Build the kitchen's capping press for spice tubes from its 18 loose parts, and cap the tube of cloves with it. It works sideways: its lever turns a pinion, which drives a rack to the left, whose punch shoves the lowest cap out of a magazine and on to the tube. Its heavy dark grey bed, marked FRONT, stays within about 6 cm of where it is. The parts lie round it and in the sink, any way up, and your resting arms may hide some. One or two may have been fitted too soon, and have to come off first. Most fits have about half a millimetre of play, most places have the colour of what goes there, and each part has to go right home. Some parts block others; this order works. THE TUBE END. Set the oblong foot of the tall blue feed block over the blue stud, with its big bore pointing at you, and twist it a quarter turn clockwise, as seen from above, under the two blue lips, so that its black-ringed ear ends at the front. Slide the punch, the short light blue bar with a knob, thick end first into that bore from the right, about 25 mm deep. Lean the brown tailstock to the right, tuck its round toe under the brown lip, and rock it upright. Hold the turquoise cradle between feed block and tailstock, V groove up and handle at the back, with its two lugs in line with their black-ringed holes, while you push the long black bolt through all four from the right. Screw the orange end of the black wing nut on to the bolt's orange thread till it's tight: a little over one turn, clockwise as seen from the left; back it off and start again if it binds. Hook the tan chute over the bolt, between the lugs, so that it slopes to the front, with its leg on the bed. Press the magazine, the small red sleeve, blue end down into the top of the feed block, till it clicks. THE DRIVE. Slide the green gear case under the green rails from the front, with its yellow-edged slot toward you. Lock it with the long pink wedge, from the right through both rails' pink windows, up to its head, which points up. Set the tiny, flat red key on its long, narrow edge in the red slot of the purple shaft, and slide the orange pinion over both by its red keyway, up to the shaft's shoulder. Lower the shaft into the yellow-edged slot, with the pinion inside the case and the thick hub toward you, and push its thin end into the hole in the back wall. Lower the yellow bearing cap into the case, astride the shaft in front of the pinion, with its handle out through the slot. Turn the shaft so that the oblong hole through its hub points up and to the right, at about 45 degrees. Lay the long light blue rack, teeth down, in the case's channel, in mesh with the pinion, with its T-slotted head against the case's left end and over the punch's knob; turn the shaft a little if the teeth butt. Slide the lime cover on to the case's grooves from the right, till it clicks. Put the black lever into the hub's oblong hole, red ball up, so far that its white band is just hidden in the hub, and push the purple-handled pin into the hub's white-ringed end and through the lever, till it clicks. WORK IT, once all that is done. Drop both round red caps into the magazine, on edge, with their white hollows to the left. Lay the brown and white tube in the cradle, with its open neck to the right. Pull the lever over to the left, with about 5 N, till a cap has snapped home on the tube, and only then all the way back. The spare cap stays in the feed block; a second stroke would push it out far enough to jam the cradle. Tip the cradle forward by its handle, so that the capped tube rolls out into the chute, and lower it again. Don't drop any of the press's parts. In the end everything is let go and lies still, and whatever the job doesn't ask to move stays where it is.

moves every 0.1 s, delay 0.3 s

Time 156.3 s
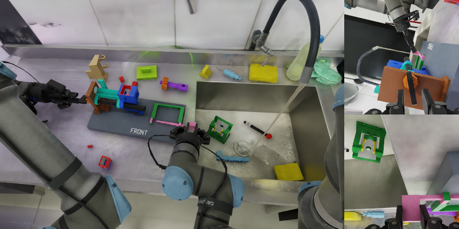C561 R511679337516562577402501520025 L402667363598500481495597475025

R516499497
R516500497
R516500497
R516500497
R514499497
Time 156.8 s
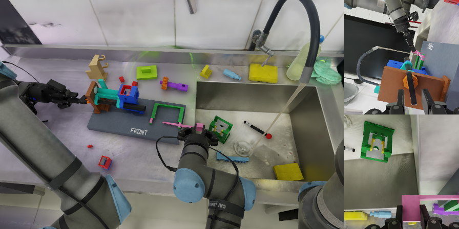C561 R517679336516562577402501520025 L402667363598500481495597475025

R514499497
R515499497
R516500497
R516500497
R515500497
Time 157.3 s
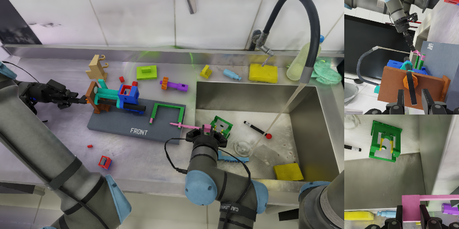C561 R524679335516562577402501520025 L402667363598500481495597475025

R514499497
R513500497
R509500498
R510497498
R511493498
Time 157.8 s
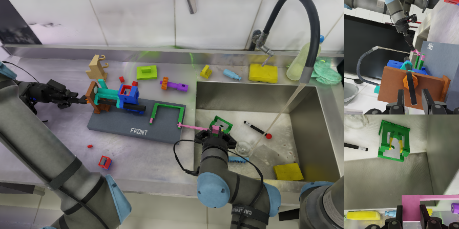C561 R530679334516562577402501520025 L402667363598500481495597475025

R514490497
R513490497
R509494498
R505492499
R502488500
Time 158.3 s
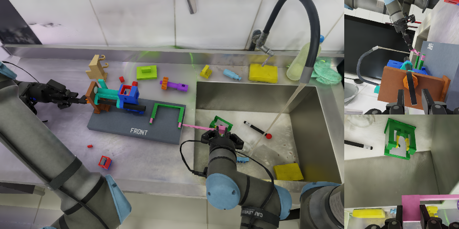C561 R536676332516562577402500520025 L402667363598500481495597475025

R501489500
R499494500
hold
hold
hold
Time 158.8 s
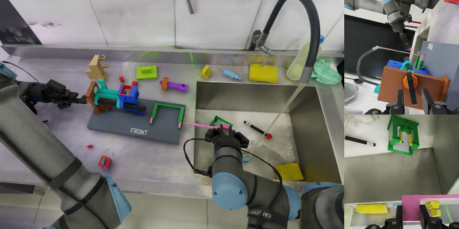C561 R538672332516562577402500520025 L402667363598500481495597475025

hold
R494500498500499500490
R481501490499496501490
R461502478497492502490
R443503463494487503490
R431503448492484503490
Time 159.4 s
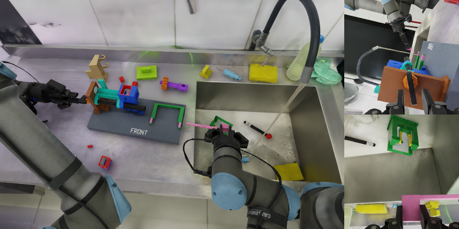C561 R535672331515562577402500519025 L402667363598500481495597475025

R427503434491482502490
R428502421490481502490
R436501412490480501490
R448499406489480500490
R461498406490481498490
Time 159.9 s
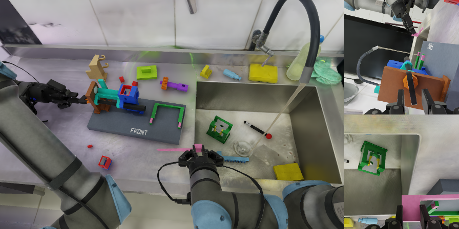C561 R506674307495571570400498495025 L402667363598500481495597475025

R474496411491483497490
R485496421493485497490
R494496435495488497490
R499497451496491497490
R501498470498494498490
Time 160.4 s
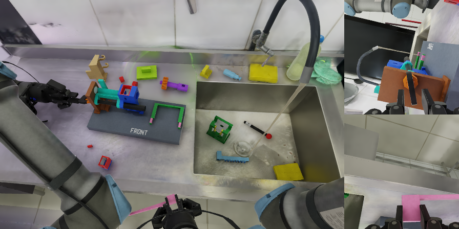C561 R490673270479580556405497469025 L402667363598500481495597475025

R501499487499497499490
R500500497
hold
hold
hold
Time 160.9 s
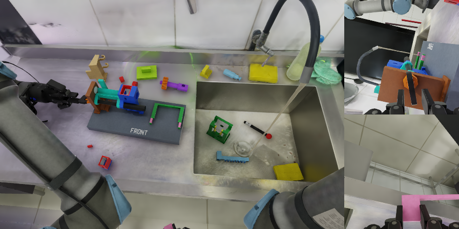C561 R489672253476583550409498459025 L402667363598500481495597475025

hold
R494498496500499501490
R476494482501495503490
R451489461503489506490
R429487437505483509490
R418487415507479512490
R414491396507477514490
R419497381507476515490
